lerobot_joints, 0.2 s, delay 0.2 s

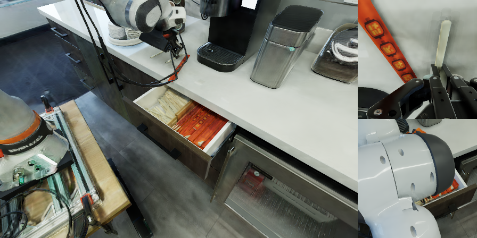R joints -6 20 13 -127 -12 168 6, 633 95 15, 34 6 -94, -17 99 0, 9. Camera 190 -531 451, 38 53 -76, 80 -60 -2
{"j1.pos": -5.8, "j2.pos": 20.2, "j3.pos": 12.8, "j4.pos": -126.9, "j5.pos": -11.8, "j6.pos": 167.7, "j7.pos": 5.7, "grip.pos": 10}

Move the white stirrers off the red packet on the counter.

{"j1.pos": -7.1, "j2.pos": 18.3, "j3.pos": 14.4, "j4.pos": -126.6, "j5.pos": -10.6, "j6.pos": 164.9, "j7.pos": 4.1, "grip.pos": 25}
